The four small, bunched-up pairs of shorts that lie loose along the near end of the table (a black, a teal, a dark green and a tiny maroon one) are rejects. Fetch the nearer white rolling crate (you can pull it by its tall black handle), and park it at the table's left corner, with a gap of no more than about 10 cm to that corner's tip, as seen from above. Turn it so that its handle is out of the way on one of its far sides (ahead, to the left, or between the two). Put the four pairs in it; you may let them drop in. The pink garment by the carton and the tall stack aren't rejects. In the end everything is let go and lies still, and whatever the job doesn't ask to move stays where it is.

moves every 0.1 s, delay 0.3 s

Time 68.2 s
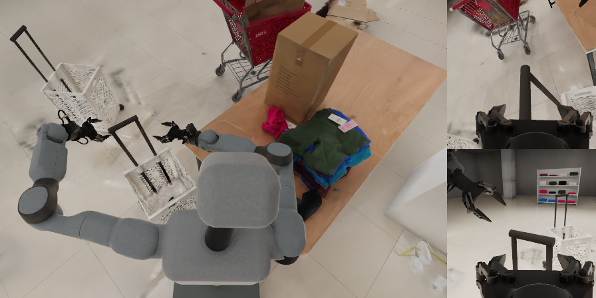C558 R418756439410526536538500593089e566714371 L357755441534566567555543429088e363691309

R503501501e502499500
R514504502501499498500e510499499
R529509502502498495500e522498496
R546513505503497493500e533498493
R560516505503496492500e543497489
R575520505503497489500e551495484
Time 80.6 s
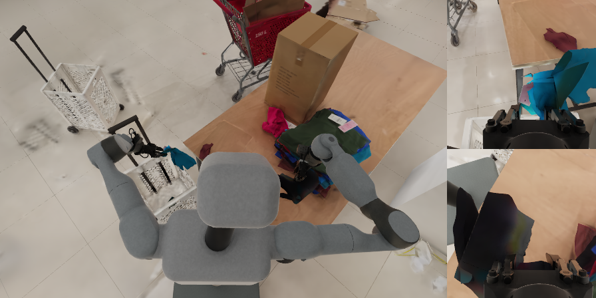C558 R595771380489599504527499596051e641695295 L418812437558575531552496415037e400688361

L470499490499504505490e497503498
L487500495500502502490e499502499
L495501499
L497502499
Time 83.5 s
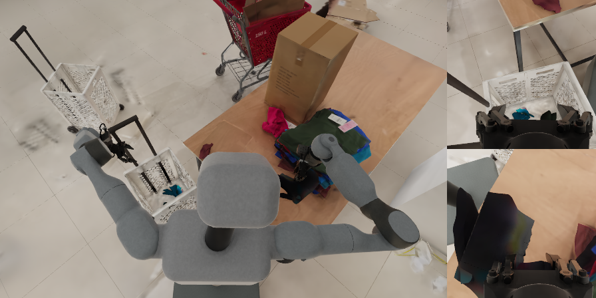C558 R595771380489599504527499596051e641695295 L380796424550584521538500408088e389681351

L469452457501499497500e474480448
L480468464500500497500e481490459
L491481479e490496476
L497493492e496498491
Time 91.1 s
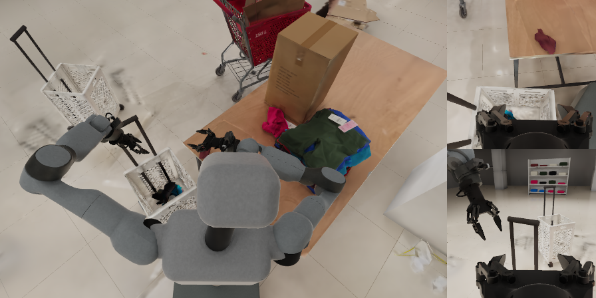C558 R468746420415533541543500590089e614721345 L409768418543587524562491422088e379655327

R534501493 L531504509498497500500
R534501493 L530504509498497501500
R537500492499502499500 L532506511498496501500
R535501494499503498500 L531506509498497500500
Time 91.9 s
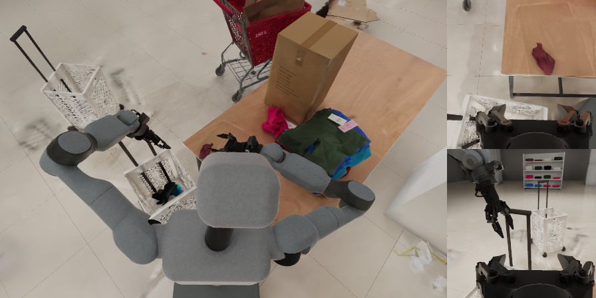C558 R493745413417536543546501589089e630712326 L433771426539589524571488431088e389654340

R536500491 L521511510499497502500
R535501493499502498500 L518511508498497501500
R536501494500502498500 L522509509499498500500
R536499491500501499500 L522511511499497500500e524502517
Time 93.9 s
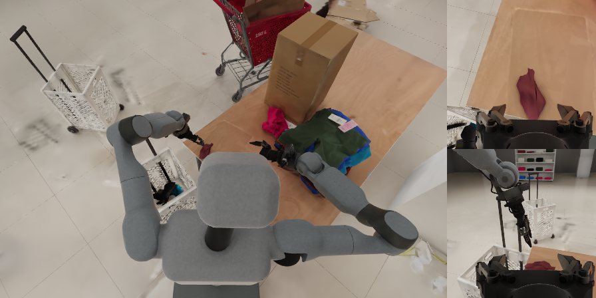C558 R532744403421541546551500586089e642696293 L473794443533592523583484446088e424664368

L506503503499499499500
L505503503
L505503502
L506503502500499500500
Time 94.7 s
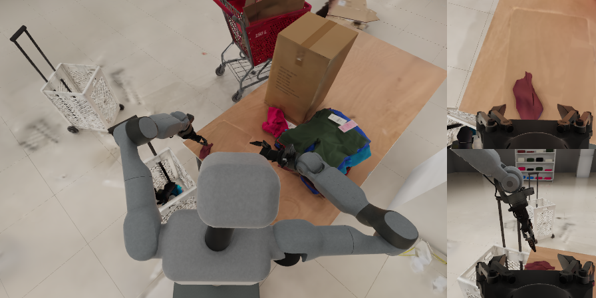C558 R532744403421541546551500586089e642696293 L477797445532592522584483448088e428668370

hold
hold
hold
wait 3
L502506501500500499490
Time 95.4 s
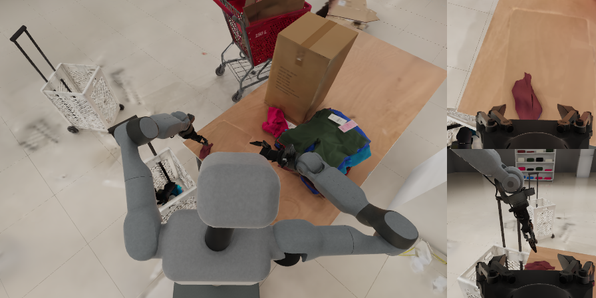C558 R532744403421541546551500586089e642696293 L478797445532592523584483448088e428669370

L504512502499500499490
L505519502499500499475
L506521504499500499480
L506523504499500498469
L506523505499500498479
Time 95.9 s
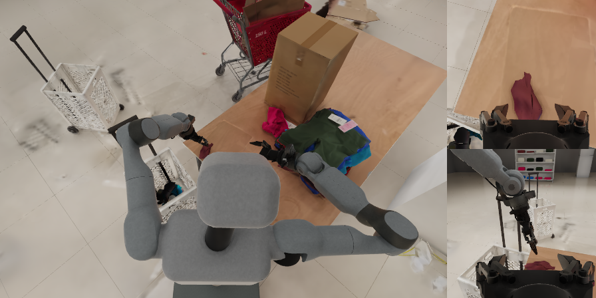C558 R532744403421541546551500586089e642696293 L479800445533592522584482449080e429671371

L503522504500500499487
L501520502
L500516501
L500513501
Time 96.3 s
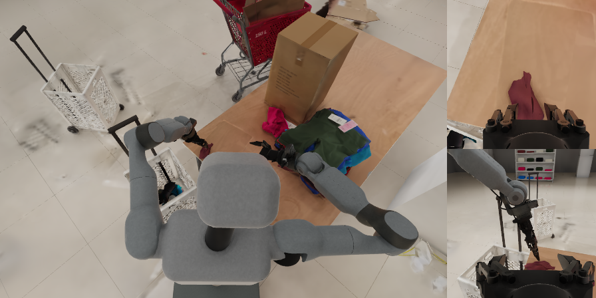C558 R532744403421541546551500586089e642696293 L481810447535591520584479449045e432681373

L500510501
L499512499e495512500
L499513497e495513500
L498514495
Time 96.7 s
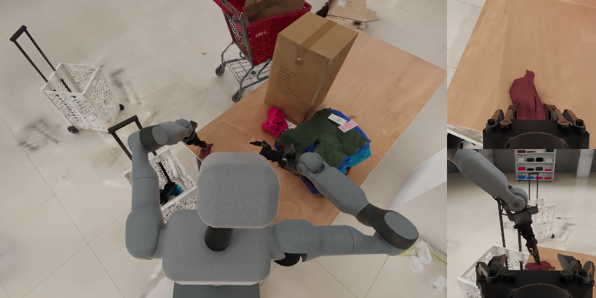C558 R532744403421541546551500586089e642696293 L482816448536591521584479449043e433686374

L497513493499500501460
L496512492499500502460
L496511491498500502464
L497509491498501501477
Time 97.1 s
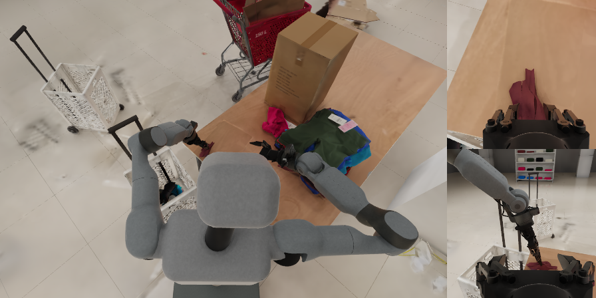C558 R532744403421541546551500586089e642696293 L483817450537590523583479449039e432689374

L497508491498501501477
L497508492498501501478
L497503492
L497498492
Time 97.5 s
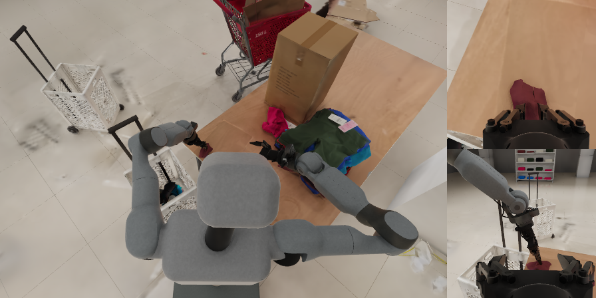C558 R532744403421541546551500586089e642696293 L482818450536590523584480449023e432689374

L497489493
L496480497
L498471501
L499466502
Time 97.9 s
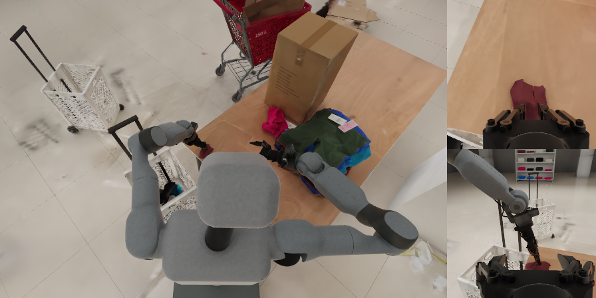C558 R532744403421541546551500586089e642696293 L483817448536591521583479449022e432687374

L501463502
L502462503
L501477502
L500492501
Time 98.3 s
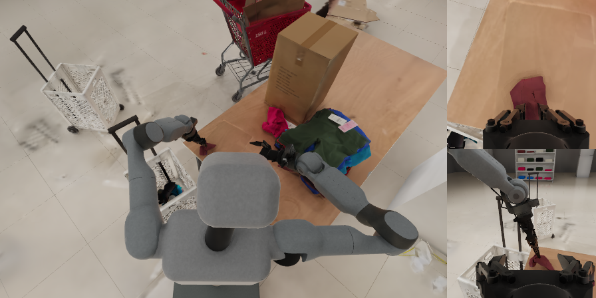C558 R532744403421541546551500586089e642696293 L482806447535591521583480449022e430679373

L499501498
hold
hold
hold
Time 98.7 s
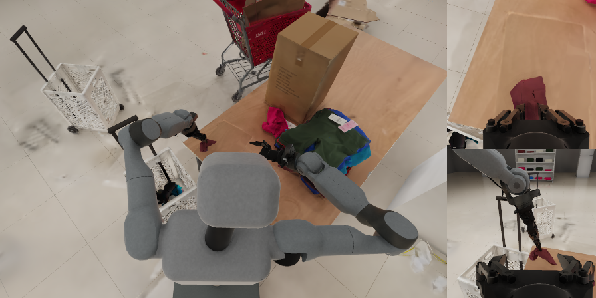C558 R532744403421541546551500586089e642696293 L483798448535591521583480449022e429674372

L487500504501499499490e493500498
L456499511504500499490e478499494
L415501514508501499490e460498488
L383502506509503499490e447498481
L370507482506506499490e441500474
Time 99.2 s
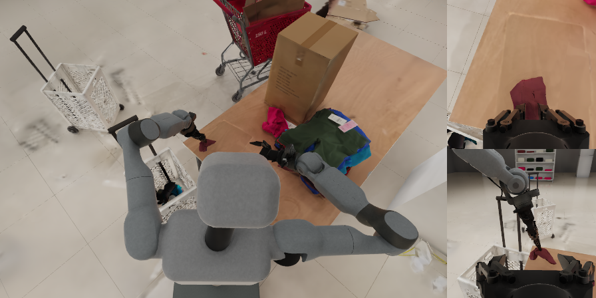C558 R532744403421541546551500586089e642696293 L482798448536591521583479449022e428674371

L373511458502508499490e442503470
L388514441498509500490e449503469
L415512439497508499490e461503473
L450507457497505499490e477501482
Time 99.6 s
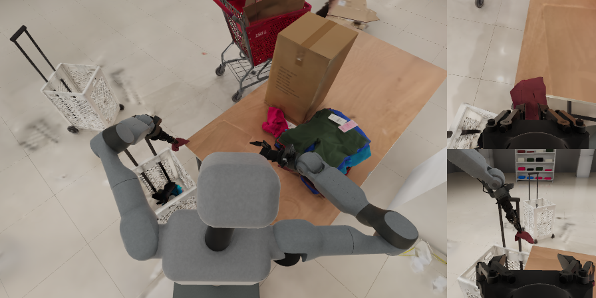C558 R532744403421541546551500586089e642696293 L440799448541587529579482441022e408674364

L480502483e492500493
L498498500
L500498502
L501498502
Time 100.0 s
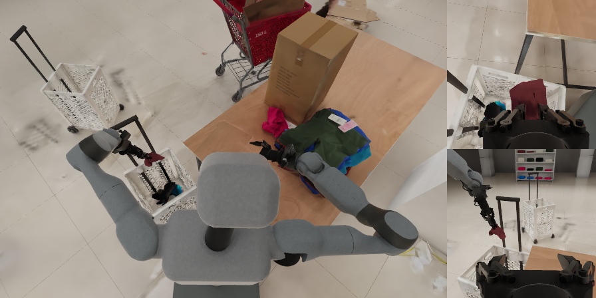C558 R532744403421541546551500586089e642696293 L404805424545587520571479433022e391675353

L501498502
hold
hold
hold
L500499500501500500540
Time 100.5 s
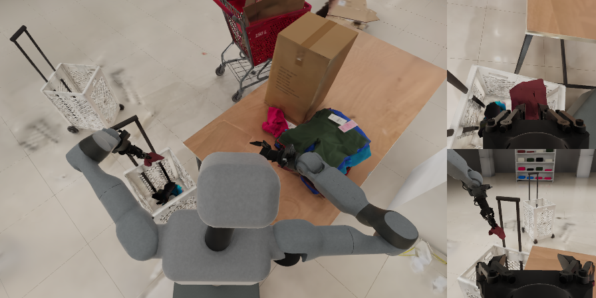C558 R532744403421541546551500586089e642696293 L403804425545587520571479433022e391675353

L500499500501500500540
L500500498500500500540
L499501498499500500540
L499501499499500500529
L499501500500499500517
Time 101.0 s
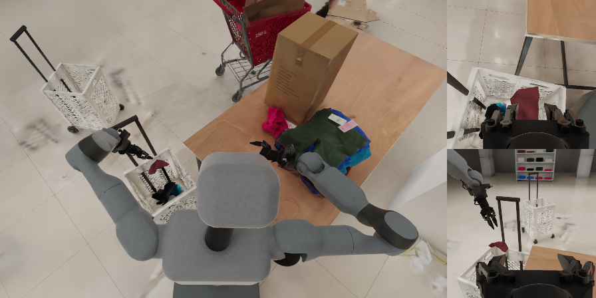C558 R532744403421541546551500586089e642696293 L404804425545587521571480433046e391675353

L495496497500500500506
L489490494
L479482492
L474477489
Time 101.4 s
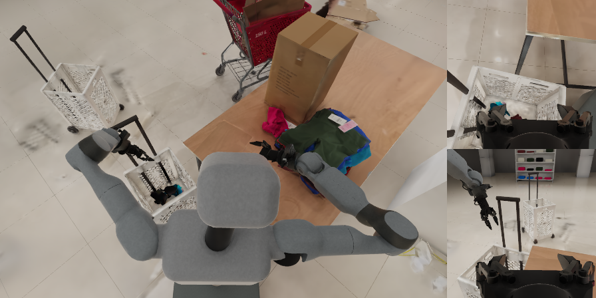C558 R532744403421541546551500586089e642696293 L403804425545587520571479433088e391675352

L471475489
L471476488
L483486494e489495486
L494496499e493500492
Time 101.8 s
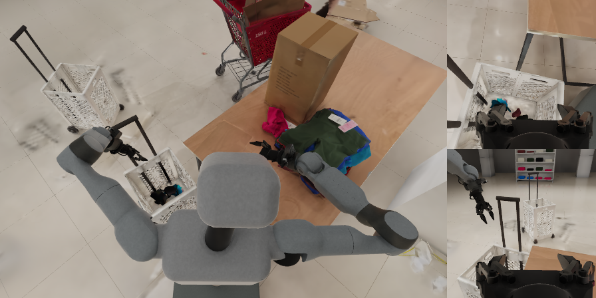C558 R532744403421541546551500586089e642696293 L395796421545587520571479433088e387671348

L502498502
hold
hold
hold
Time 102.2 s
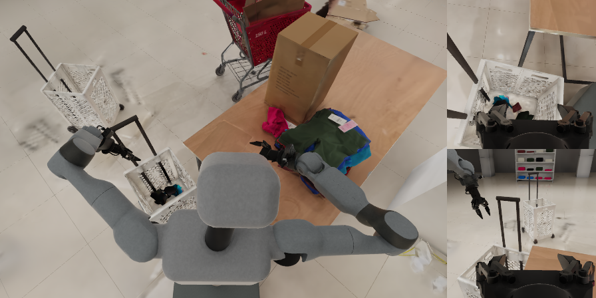C558 R532744403421541546551500586089e642696293 L389792418545587520571479433088e384669343

hold
hold
hold
hold
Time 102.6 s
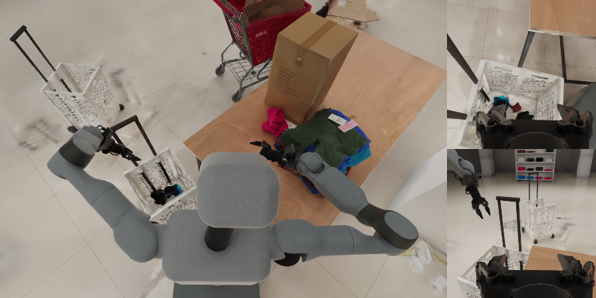C558 R532744403421541546551500586089e642696293 L389792418545587520571479433088e384669343

hold
hold
hold
hold
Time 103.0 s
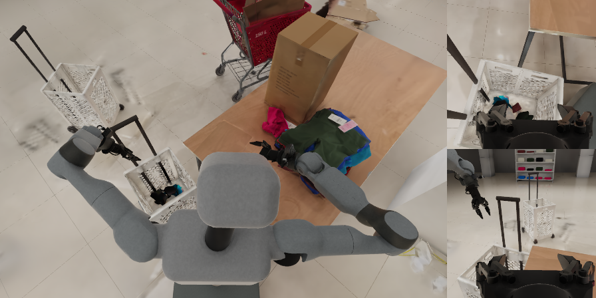C558 R532744403421541546551500586089e642696293 L389791418545587520571479433088e384669343

hold
hold
hold
hold
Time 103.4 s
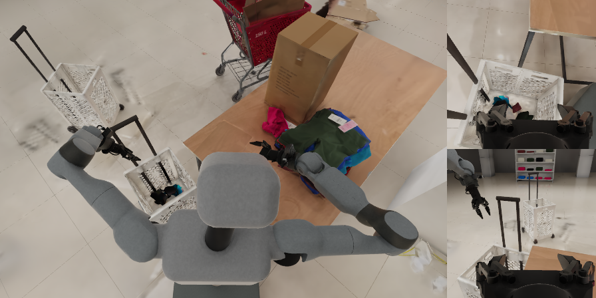C558 R532744403421541546551500586089e642696293 L389791418545587520571479433088e384669343

done
